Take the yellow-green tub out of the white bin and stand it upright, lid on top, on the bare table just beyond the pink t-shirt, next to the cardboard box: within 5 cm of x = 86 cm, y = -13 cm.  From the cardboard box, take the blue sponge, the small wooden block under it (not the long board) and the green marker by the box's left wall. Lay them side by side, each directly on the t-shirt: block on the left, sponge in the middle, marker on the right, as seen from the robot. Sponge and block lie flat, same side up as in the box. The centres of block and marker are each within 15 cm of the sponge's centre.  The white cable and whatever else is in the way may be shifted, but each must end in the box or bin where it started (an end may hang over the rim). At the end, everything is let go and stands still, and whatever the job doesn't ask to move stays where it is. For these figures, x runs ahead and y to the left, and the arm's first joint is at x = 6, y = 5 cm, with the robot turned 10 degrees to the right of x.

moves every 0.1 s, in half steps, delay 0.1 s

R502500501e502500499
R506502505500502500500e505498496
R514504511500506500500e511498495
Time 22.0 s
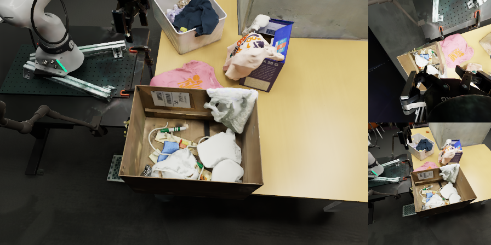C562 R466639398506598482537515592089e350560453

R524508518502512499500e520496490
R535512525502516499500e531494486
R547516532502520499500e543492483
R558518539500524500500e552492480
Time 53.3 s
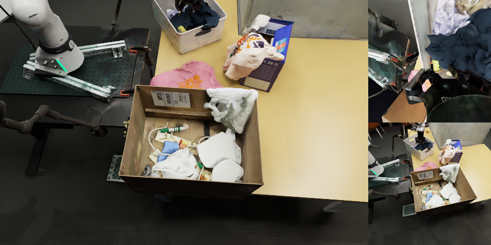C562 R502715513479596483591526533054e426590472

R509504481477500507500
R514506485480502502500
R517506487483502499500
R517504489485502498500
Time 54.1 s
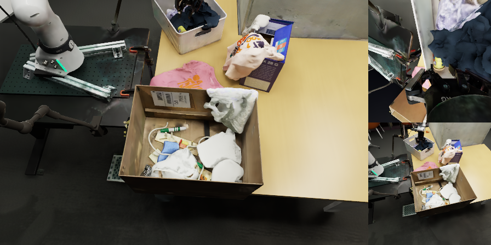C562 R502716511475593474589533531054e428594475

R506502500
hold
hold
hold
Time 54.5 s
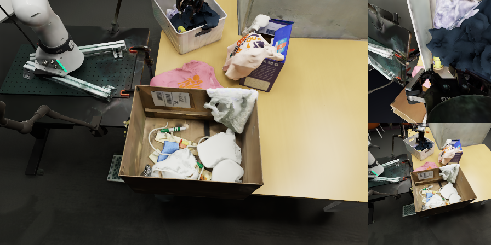C562 R503716511476593472590533530054e429595477

hold
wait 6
R498506492499506496509
R497514484496512493509
R498524473493520490507
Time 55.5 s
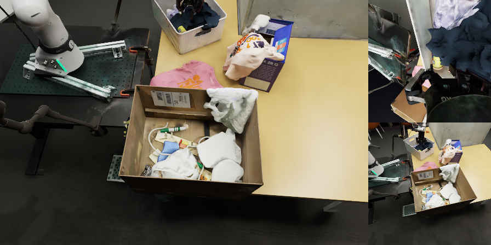C562 R503717510476593471590533528060e429596476

R499530469490524486500
R502532470490524486500
R501524483492516488500
R503522489494514487500
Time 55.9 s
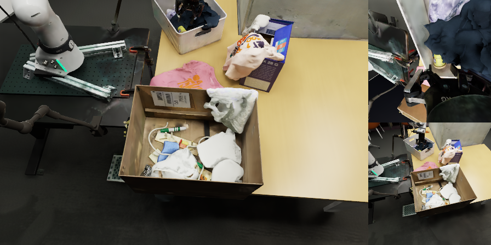C562 R503720506475592470594531516063e429596476

R504520493495512489500
R505522490495512489500
R505522488495512489500
R507524488497512489500
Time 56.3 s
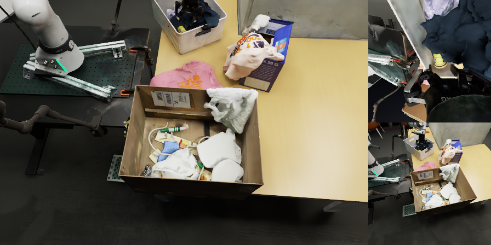C562 R502722504476592468596528509063e429596477

R505524488497512489500
R507520494497508490500
R506514498498504492500
R505512503498500494500
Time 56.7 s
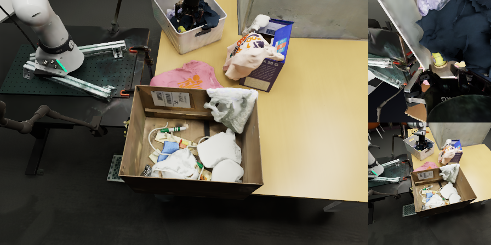C562 R502723502477592468597525503063e429596477

R506510505
R505510503
R507510502
R504510501
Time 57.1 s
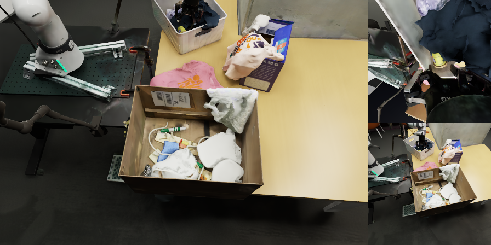C562 R503724502478592467597524503063e429596477

R502508501
R502504499
hold
hold
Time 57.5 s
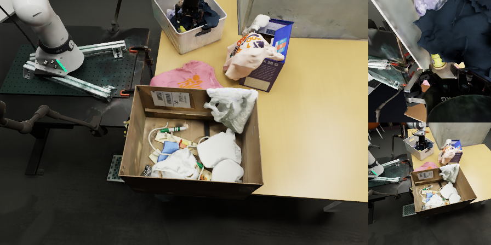C562 R503725502479592467597523503063e429596477

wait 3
R498506501
R496512499
R493524498
R493534496
R492538494
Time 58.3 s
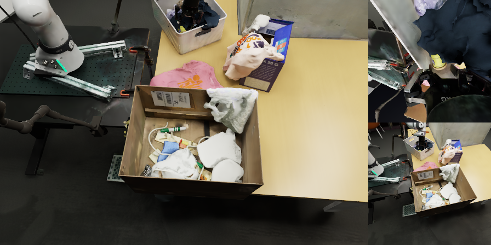C562 R503726502479592467597523503063e429596478

R492536494
R494530493
R497518497
R497516497
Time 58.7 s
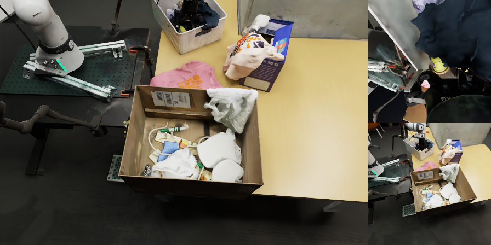C562 R501731501479592467597523503063e430598478

R498516499
R495518497
R495522497
R497516497
